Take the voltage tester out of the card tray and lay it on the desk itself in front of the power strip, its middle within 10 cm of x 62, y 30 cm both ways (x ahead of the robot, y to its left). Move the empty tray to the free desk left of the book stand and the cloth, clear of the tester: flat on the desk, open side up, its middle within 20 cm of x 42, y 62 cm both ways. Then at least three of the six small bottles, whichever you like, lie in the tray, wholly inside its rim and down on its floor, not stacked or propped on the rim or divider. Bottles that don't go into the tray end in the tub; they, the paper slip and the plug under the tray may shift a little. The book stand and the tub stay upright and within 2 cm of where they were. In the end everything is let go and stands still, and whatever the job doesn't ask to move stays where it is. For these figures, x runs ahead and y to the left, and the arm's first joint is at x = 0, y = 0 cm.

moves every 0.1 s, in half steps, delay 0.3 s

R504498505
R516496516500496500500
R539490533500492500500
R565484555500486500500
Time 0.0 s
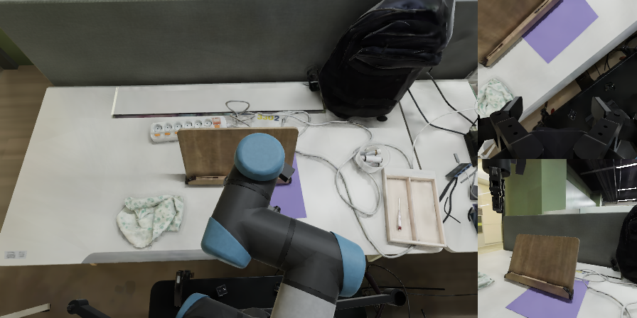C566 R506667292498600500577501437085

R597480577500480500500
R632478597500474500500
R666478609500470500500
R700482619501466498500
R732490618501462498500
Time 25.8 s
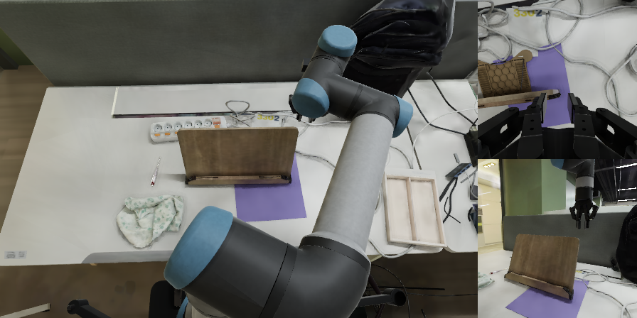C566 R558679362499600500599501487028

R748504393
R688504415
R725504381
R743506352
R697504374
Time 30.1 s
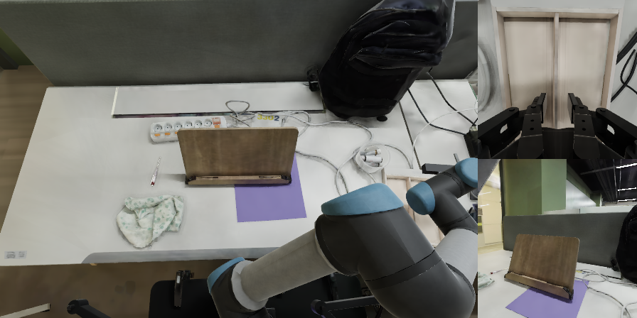C566 R658734311513599499598487487028

hold
R506522501
R511570501
R513596501
R511586501
R507562499
R503536499
R500520500
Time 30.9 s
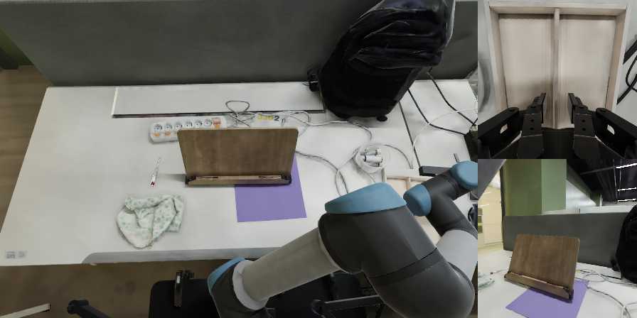C566 R659740311513599499598487487028

R500510500
R500506500
hold
hold
hold
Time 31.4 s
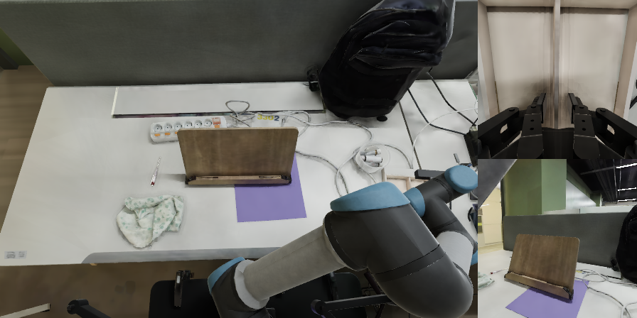C566 R660746311513599499598487487028

R500498500498500499472
R500498500498500499472
R500498500498500499472
hold
R499498502500500500487
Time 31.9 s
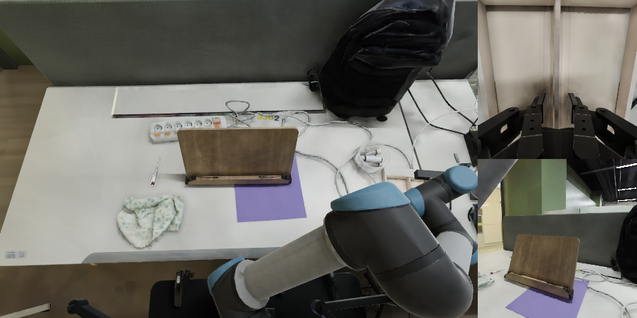C566 R660747311513599499598487487028

hold
R498498503500500500495
R498498503500500500495
hold
hold
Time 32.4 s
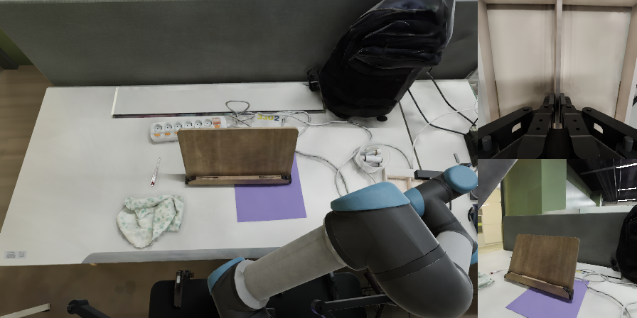C566 R660747311513599498598487486005

hold
R503488499
R505456496501500503495
R508408491
R507350483501500507495
R501294473502500508495
R489248462503500511495
R489290466502500508495
R473272458502500508495
R458260449503500511495
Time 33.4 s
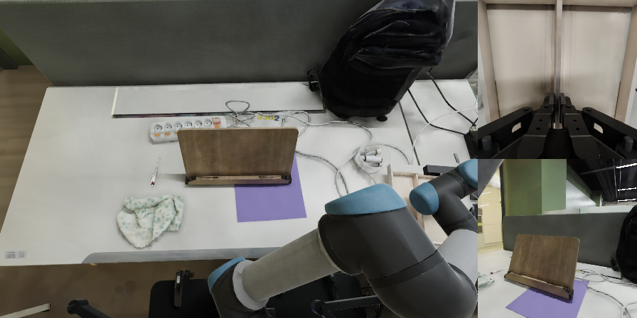C566 R659729309509600498599491487005

R441246442503500511495
R449298451502500508495
R442308452502502508495
R445334455502502505495
R453366462
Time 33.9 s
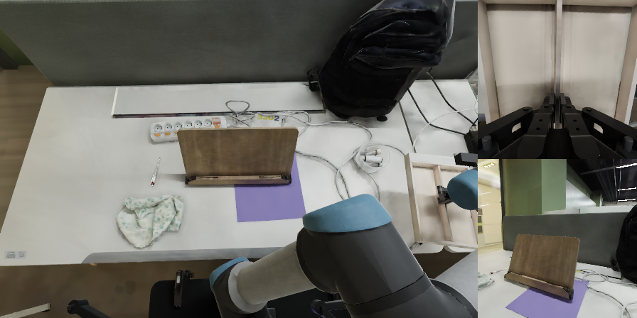C566 R654698304503600499599497487005

R466402472
R481438480
R491464488
R498478492
R501486494
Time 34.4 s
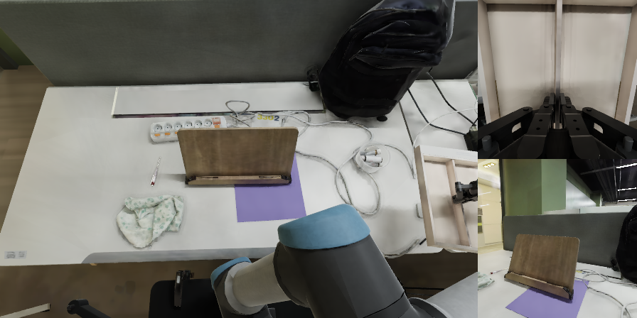C566 R646675298500600499599500486005

R503488495
R505490496
R504494497
R503496499
hold
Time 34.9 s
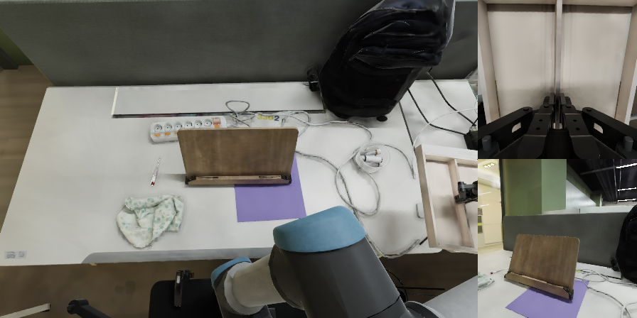C566 R645673297500600499599500486005

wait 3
R496502507
R484502528
R463502557502498501495
R437502596
R405504637501496503495
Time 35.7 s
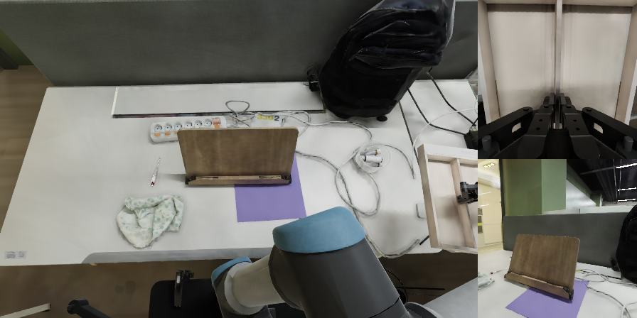C566 R645672297500600500599500486005

R371504673
R333504704499496502495
R359506666
R328508681499496502495
R289508693499494502495
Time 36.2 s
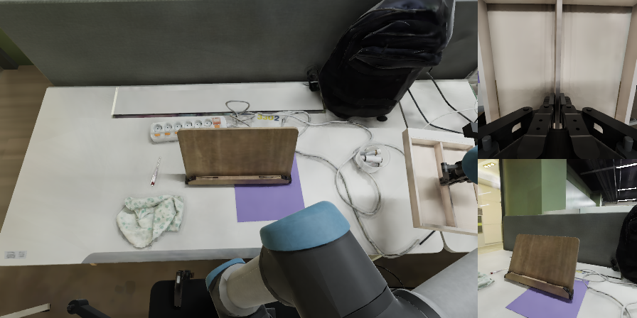C566 R635671312500600501599500487005

R324508656
R277508673
R329508625
R273510643497496501495
R323510607
